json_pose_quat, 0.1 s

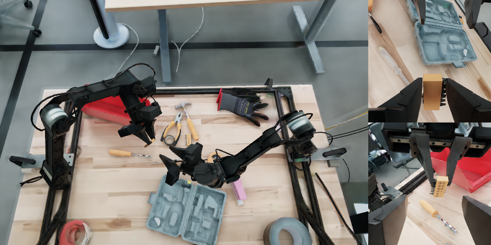R 11 54 154, 65 75 -14, 63 -64 -44, 51. L 75 111 138, -75 -32 -58, -63 59 50, 25. Camera -323 53 1052, 44 -7 -89, -14 -99 1
{"right": {"position": [0.011, 0.054, 0.154], "rotation": [0.400, -0.741, -0.148, -0.518], "gripper": 0.051}, "left": {"position": [0.075, 0.111, 0.138], "rotation": [0.454, 0.447, -0.768, -0.059], "gripper": 0.025}}

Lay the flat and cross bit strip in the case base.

{"right": {"position": [0.010, 0.062, 0.153], "rotation": [0.400, -0.744, -0.138, -0.516], "gripper": 0.050}, "left": {"position": [0.071, 0.110, 0.143], "rotation": [0.488, 0.443, -0.750, -0.054], "gripper": 0.000}}
